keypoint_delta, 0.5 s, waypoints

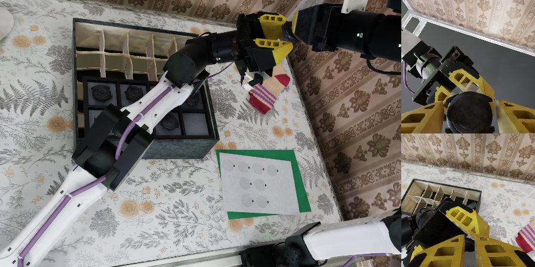R 307 308 425, -37 63 68, 89 4 45, 6. L 302 342 415, 68 -72 -17, 22 -2 97, 40. Camera 723, 33 82 46, 93 -38 0

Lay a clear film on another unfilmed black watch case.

R497499504499494503487493498 L500500500497501487503500513
